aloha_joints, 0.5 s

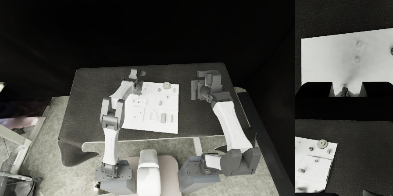R joints 1 73 70 -40 0 0, 340 -243 227, 74 2 -67, 2 -100 0, 73. L joints -16 126 100 -32 0 0, 491 106 48, 50 -15 -85, -29 -96 0, 10. Camera -164 48 996, 55 -1 -84, -5 -100 -3
[-0.287, 2.207, 1.742, -0.559, 0.007, 0.004, 0.14, 0.018, 1.269, 1.230, -0.697, -0.004, 0.001, 0.98]

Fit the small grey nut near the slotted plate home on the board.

[-0.284, 2.226, 1.770, -0.590, 0.002, -0.001, 0.00, 0.018, 1.269, 1.230, -0.697, -0.004, 0.001, 0.98]
